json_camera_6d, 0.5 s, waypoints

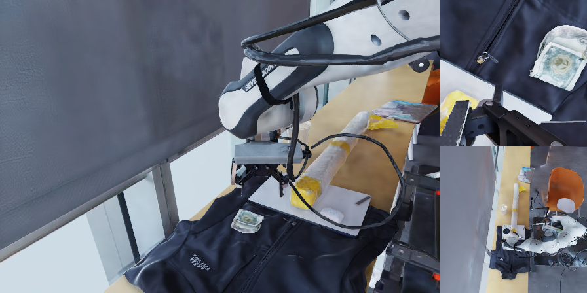R 104 124 717, 7 90 42, -99 3 10, 87. Camera 514, -7 -91 -41
{"arm": {"position": [0.104, 0.124, 0.717], "rotation": [-0.075, 0.429, -0.900, -0.995, 0.027, 0.096], "gripper": 0.087}}

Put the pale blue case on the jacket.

{"arm": {"position": [0.223, 0.113, 0.700], "rotation": [0.525, 0.312, -0.792, -0.848, 0.273, -0.455], "gripper": 0.087}}
